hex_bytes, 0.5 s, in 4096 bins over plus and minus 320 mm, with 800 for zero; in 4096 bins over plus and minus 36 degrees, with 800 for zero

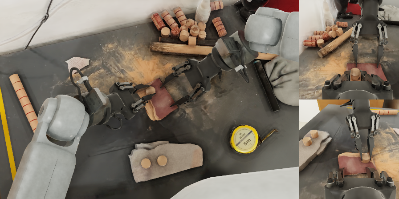R 48 1063 266, -69 64 -34, -45 -1 89, 56. L 2 1055 276, 65 64 41, 53 0 -85, 23. Camera 1076, 0 97 23, 100 0 0

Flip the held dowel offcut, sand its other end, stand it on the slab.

7FD7FF7FD8008008005E77FC803803800800800E5C
